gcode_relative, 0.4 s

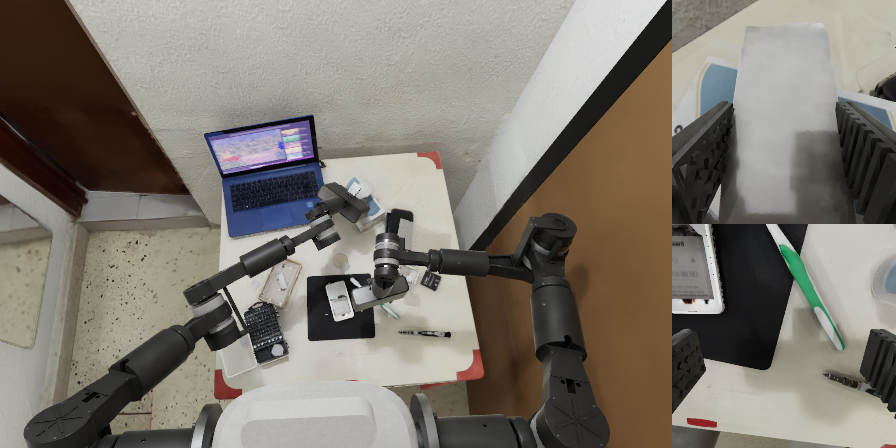R 351 -160 103, 0 0 -100, 24 -97 0, 80. L 693 -129 101, 52 -46 -72, -66 -75 0, 45. Camera 60 -32 1358, 39 -2 -92, -4 -100 0

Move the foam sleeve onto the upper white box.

T1 G91 G1 X0.0 Y0.0 Z0.0 A0.0 B0.0 C0.0 S80.0
T2 G91 G1 X2.7 Y-3.2 Z-15.3 A0.1 B-0.1 C-0.1 S39.8
